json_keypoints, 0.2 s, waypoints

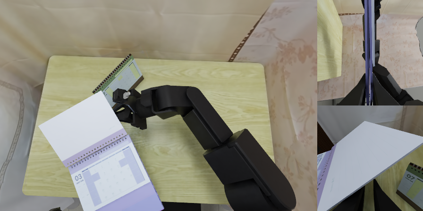R 499 111 221, -18 92 -35, 97 12 -19, 14. L 221 137 211, 62 -77 15, -8 13 99, 9. Camera 431 -21 671, 22 0 -98, 0 -100 0
{"right": {"points": [521.1, 1.2, 263.8, 482.7, 109.3, 224.6, 515.8, 113.4, 218.2]}, "left": {"points": [147.0, 229.7, 193.0, 219.8, 138.6, 224.7, 222.0, 135.0, 196.4]}}

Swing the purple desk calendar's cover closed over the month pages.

{"right": {"points": [504.6, 2.9, 310.9, 464.6, 110.2, 271.0, 498.8, 115.0, 264.9]}, "left": {"points": [147.2, 229.7, 191.3, 220.4, 138.0, 218.4, 221.8, 135.4, 198.6]}}
